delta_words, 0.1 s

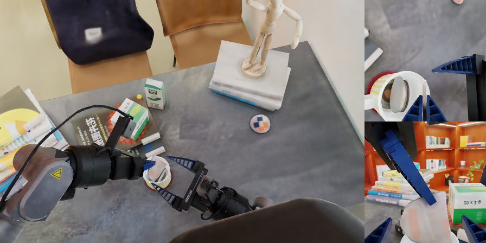R -50 762 175, -88 -6 47, 47 0 88, 76. L -83 742 193, 64 72 26, 76 -53 -39, 4. Camera 902, 0 92 39, 100 0 0

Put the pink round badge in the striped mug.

R right 45 down 7 near 10 tipnear 2 tipright 3 open 1 L right 3 down 2 near 1 tipaway 5 tipleft 10 close 2
